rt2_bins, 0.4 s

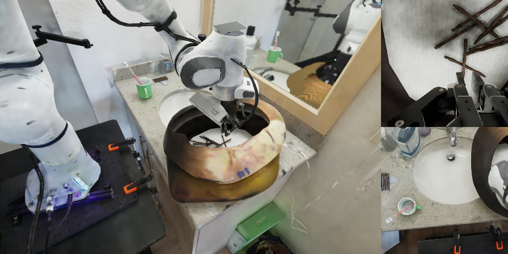R 503 -161 85, 13 -6 -99, -6 100 -6, 16. Camera 128 -498 565, 40 60 -69, 85 -52 3

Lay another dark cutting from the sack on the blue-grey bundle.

0 134 130 109 128 125 128 209
